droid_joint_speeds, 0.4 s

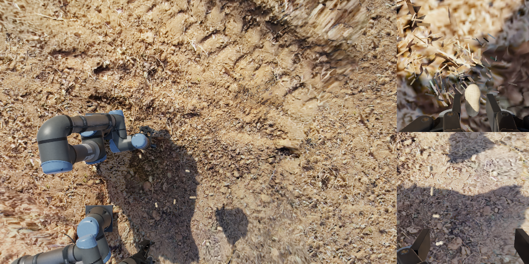R joints -72 -55 -112 -76 83 16, 379 -329 456, 47 3 -88, 1 -100 -2, 87. L joints -80 -85 -153 -34 84 -68, 290 167 34, 0 -11 -99, 97 -23 2, 29. Camera 562 250 1991, 2 0 -100, 100 0 2

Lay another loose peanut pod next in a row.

[0.00, 0.00, 0.00, 0.00, 0.00, 0.00, 0.01, 0.00, -0.05, -0.01, 0.06, 0.00, 0.00, 0.67]
